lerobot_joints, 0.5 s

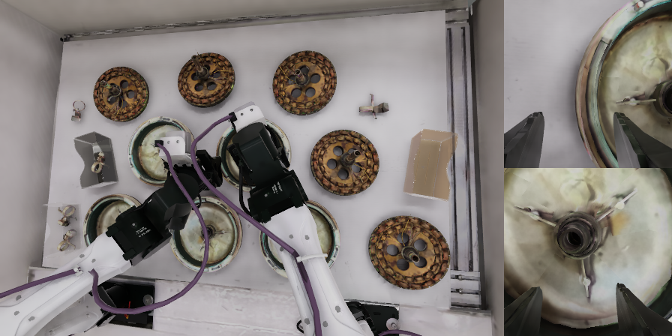R joints 26 102 68 -20 -8 3, 368 -91 77, 45 37 -81, 47 -87 -13, 47. L joints -46 103 64 -5 -32 -36, 366 29 90, 80 -8 -59, 1 -99 15, 43. Camera 292 -197 698, 9 19 -98, 2 -98 -19
{"right_j1.pos": 26.0, "right_j2.pos": 102.0, "right_j3.pos": 68.4, "right_j4.pos": -19.9, "right_j5.pos": -8.2, "right_j6.pos": 3.1, "right_grip.pos": 52, "left_j1.pos": -45.6, "left_j2.pos": 102.5, "left_j3.pos": 63.9, "left_j4.pos": -5.1, "left_j5.pos": -31.8, "left_j6.pos": -36.5, "left_grip.pos": 47}

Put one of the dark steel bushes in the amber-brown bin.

{"right_j1.pos": 26.6, "right_j2.pos": 103.2, "right_j3.pos": 71.0, "right_j4.pos": -18.3, "right_j5.pos": -9.2, "right_j6.pos": 2.6, "right_grip.pos": 51, "left_j1.pos": -45.7, "left_j2.pos": 102.7, "left_j3.pos": 64.5, "left_j4.pos": -4.6, "left_j5.pos": -31.7, "left_j6.pos": -36.1, "left_grip.pos": 47}
